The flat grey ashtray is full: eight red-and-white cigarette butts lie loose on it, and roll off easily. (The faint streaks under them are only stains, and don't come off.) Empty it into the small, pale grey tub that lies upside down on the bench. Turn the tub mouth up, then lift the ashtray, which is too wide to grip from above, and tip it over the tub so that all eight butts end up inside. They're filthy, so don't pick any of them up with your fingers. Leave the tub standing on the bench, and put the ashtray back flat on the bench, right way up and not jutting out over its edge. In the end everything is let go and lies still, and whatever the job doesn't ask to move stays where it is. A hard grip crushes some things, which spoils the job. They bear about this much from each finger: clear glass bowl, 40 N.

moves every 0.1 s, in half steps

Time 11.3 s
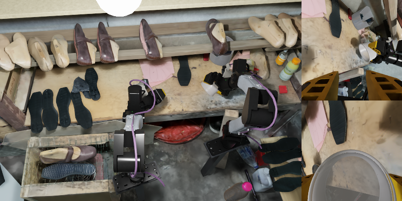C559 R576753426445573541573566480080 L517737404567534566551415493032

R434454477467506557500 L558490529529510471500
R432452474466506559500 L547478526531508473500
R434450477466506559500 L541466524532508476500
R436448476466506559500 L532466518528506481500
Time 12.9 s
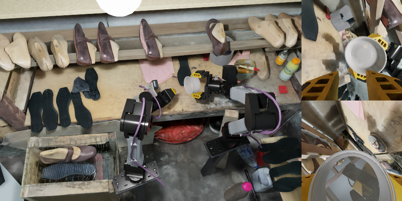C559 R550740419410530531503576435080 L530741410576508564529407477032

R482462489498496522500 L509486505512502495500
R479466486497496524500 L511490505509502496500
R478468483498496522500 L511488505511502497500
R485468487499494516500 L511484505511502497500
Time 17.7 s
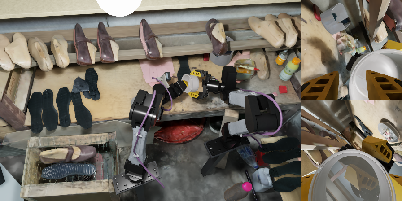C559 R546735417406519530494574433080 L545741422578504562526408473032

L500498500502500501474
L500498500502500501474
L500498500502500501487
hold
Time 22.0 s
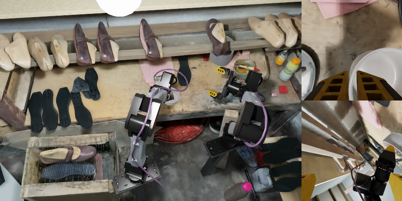C559 R573733421419520555475574437092 L517766418504587550598486516006

L490528485493492504500
L490522485493492502500
L492518485495492503500
L492516485495492503500
L492516485495492503500
L492516485495492503500
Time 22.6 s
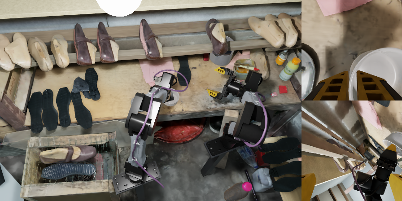C559 R573733421419520555475574437092 L517767418503587549598487516006

L492516485495494503500
L492516485495494503500
L493514488496494501500
L496510493496494499500
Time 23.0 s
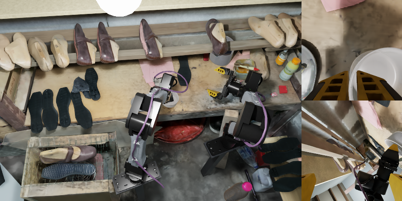C559 R573733421419520555475574437092 L516769416501588548598489518006

L497506495
hold
hold
hold
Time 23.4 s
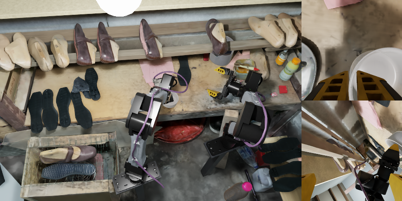C559 R573733421419520555475574437092 L516769416501588548597488520006

hold
L500498500500500500528
L500498500500502500528
L500484492500502500517
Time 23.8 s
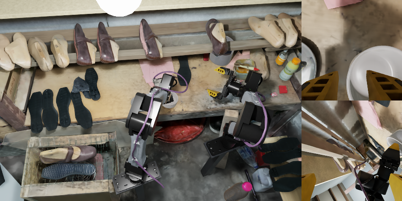C559 R573733421419520555475574437092 L516769416501588548597488520033

L500468485
L493438467
L488408449502500499500
L465408442510498495500
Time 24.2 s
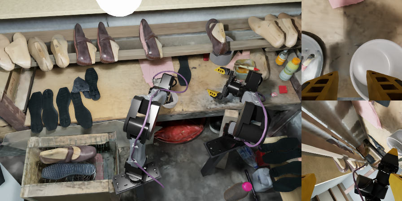C559 R573733421419520555475574437092 L515763412502587549597487520033

L441428444515496490500
L441466452510496493500
L434488469513496489500
L440490485520502487500
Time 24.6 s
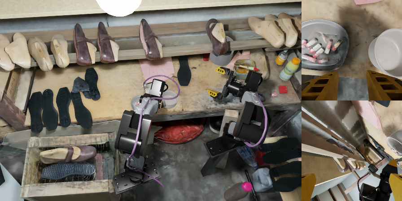C559 R573733421419520555475574437092 L504760403501586551595484526033

L432486489528504483500
L455474504529506485500
L459468511534508485487
L457470511535510485487
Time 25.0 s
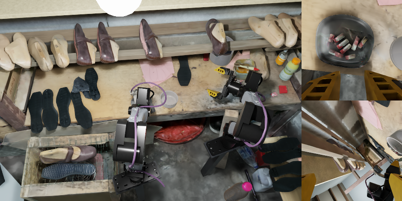C559 R573733421419520555475574437092 L492763398503583556593477529024

L445474503535508485492
L454472508532508488500
L469466514534512491500
L478464519533514493500
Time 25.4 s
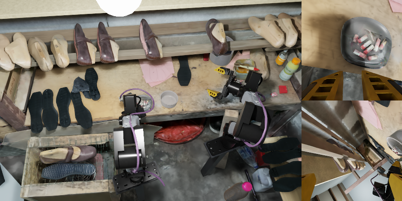C559 R573733421419520555475574437092 L482766395505579562590470531020

L475464514531512494500
L481464515528512496500
L487464517528514496500
L491464518526514497500
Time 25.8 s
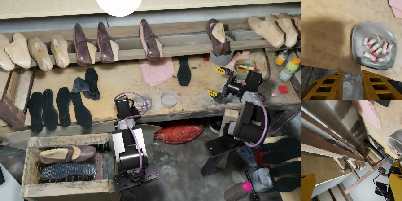C559 R573733421419520555475574437092 L477766394507575566588465531020

L493466517523512498500
L494466515523512500500
L492470512521512500500
L490472512521510500500
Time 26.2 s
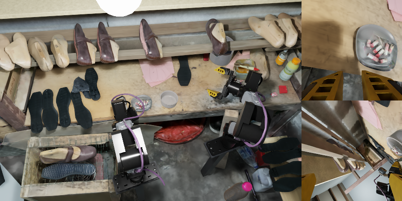C559 R573733421419520555475574437092 L475766394508572568588462529020

L494470513520510502500
L502470515518512501500
L504472516516512502500
L504470516516510502500
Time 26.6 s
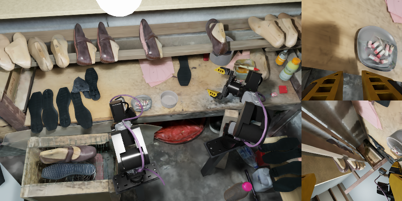C559 R573733421419520555475574437092 L474766394509571570588461528020

L504472516516510502500
L504472516514510502500
L502474513512508501500
L502480509510506503500
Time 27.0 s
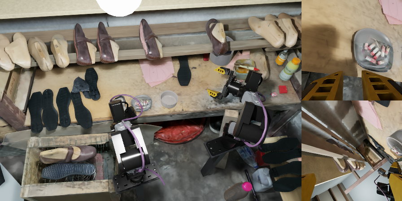C559 R573733421419520555475574437092 L475764395511568572589460524020

L502484509508504502500
L500490506
hold
hold
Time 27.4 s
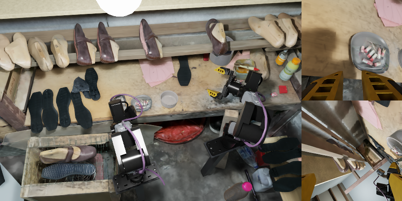C559 R573733421419520555475574437092 L475762396512566574589460521020

hold
L498506514
L497512526500496500500
L497526547
L496532559498492499500
L494526563502492501500
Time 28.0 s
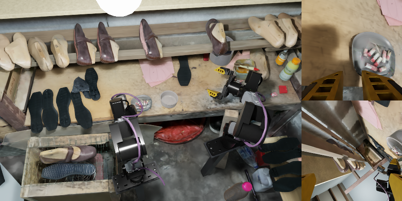C559 R573733421419520555475574437092 L475767400513568572589460521020

L492518556504490501500
L493518546504490501500
L495520538502490501500
L497520532502490501500
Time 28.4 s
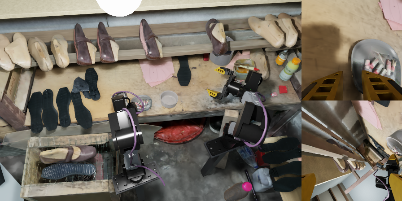C559 R573733421419520555475574437092 L476770405512567574589460521020

L495514526500490500500
L495514524500492500500
L496516522500492500500
L498522520498492499500
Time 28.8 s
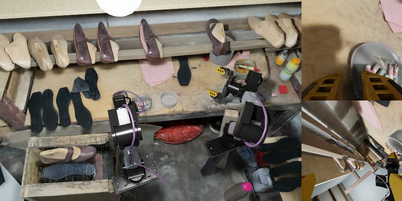C559 R573733421419520555475574437092 L476771407512566574589460521020

L501524519498492499500
L499518516498492499500
L496512515498492499500
L494508513498492499500
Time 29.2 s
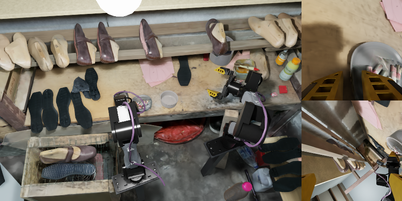C559 R573733421419520555475574437092 L476773408512566574589460521020

L495508511498492499500
L495512509496492499500
L495512509496492499500
L496510507496494499500
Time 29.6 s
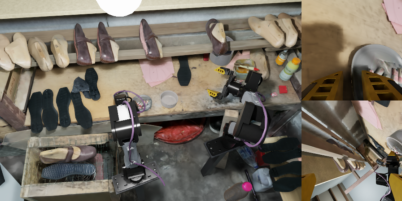C559 R573733421419520555475574437092 L476774409510566574589460523020

L497506503
hold
hold
hold
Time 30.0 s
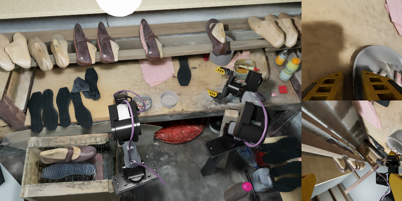C559 R573733421419520555475574437092 L476774410509567574588460525020

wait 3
L502502501
L504506501
L504506501500502500480
L502504499500500500480
L500510492496500499493
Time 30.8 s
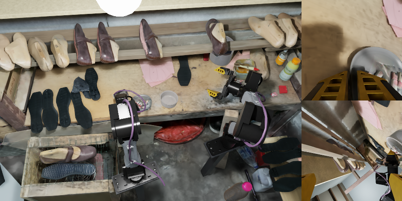C559 R573733421419520555475574437092 L476773411510565575588460523008

L501510490496500501493
L501510490496500501493
L501510490
L501510490
L501510490
L501510490
L501510490
L501510490
L501510490
L500510492
L500510492
L500508492
L500508492
L500508492
L500508492
L500508492
L500508492
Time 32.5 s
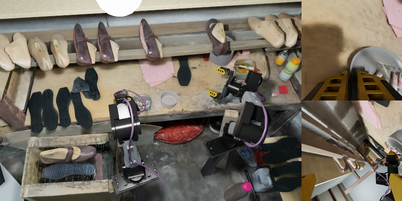C559 R573733421419520555475574437092 L476773411509565576589460523008

L500508492
L500508492
L500508492
L500508492
L500508494
L500506494
L499504496
L499504496
L499504496
L499504496
L499504496
L501504496
L501504496
L501504496
L499504496
L499504496
L501498496
L501492496
L500472500
L499454504
L501438513
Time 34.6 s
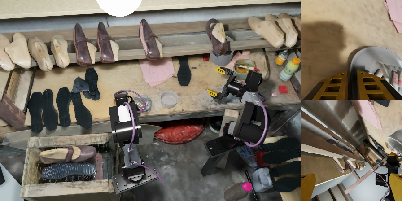C559 R573733421419520555475574437092 L476773408509569572589462525008

L498422529507500498493
L499422539513500498493
L499424546518500497493
L500426552524500496493
